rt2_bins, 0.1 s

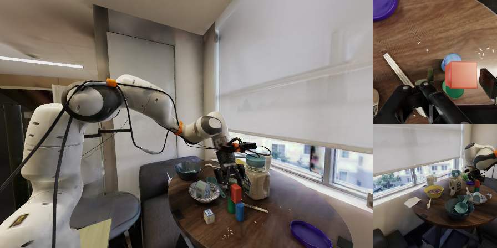R 585 -137 97, -5 -46 -89, -100 8 2, 63. Camera 216 -457 403, 43 90 -7, 90 -44 -2

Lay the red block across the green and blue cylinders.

0 128 128 128 128 128 127 191
